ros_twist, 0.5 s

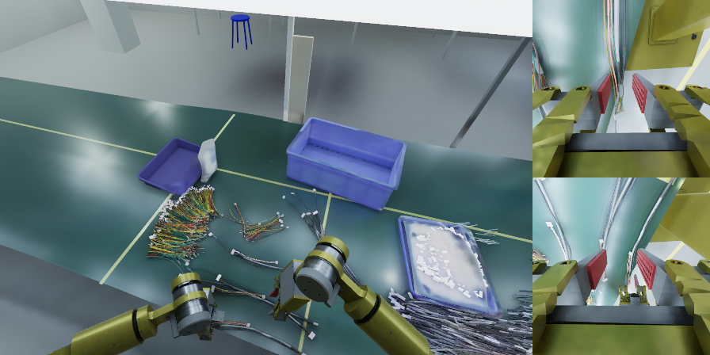R 301 -19 142, 2 31 -95, -100 5 0, 42. L 274 178 19, 0 0 -100, -100 5 0, 30. Base. Camera 61 -1 928, 69 0 -73, 0 -100 -1

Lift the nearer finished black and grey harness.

right_twist: {linear: {x: 0.000, y: 0.000, z: 0.000}, angular: {x: 0.00, y: 0.00, z: 0.00}}
right_gripper: {position: 0.044}
left_twist: {linear: {x: 0.000, y: 0.002, z: -0.008}, angular: {x: 0.00, y: 0.00, z: -0.01}}
left_gripper: {position: 0.032}
cmd_vel: {linear: {x: 0.000, y: 0.000}, angular: {z: 0.000}}
